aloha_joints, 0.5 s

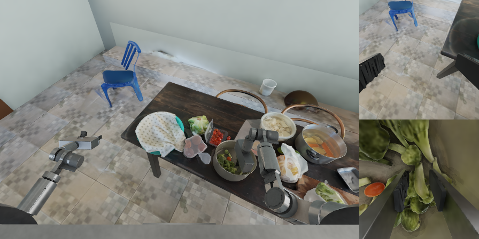R joints 120 -95 -49 -58 -32 86 77, 491 -353 55, -14 -1 -99, -99 -2 14, 27. L joints 83 81 -92 -81 12 43 -18, 636 527 164, 74 -1 -67, -3 -100 -1, 96. Torso joints 292. Base. Camera 65 -1 1028, 63 0 -77, 0 -100 0
[1.452, 1.406, -1.611, -1.411, 0.207, 0.756, -0.308, 1.00, 2.097, -1.660, -0.859, -1.018, -0.566, 1.506, 1.338, 0.28, 0.292, 0.000, 0.000, 0.000]

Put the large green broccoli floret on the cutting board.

[1.452, 1.406, -1.611, -1.411, 0.207, 0.756, -0.308, 1.00, 2.091, -1.646, -0.848, -0.955, -0.561, 1.448, 1.354, 0.22, 0.292, 0.000, 0.000, 0.000]
